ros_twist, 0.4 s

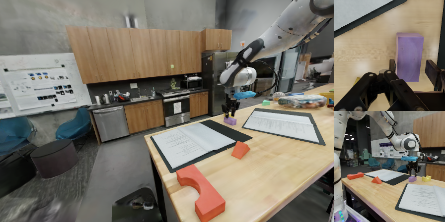R 543 -263 56, 1 0 -100, 25 97 0, 45. Camera 152 499 369, 81 -51 -30, -56 -82 -10

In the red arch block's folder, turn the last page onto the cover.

twist: {linear: {x: 0.009, y: 0.160, z: 0.028}, angular: {x: -0.11, y: 0.03, z: 0.02}}
gripper: {position: 0.045}
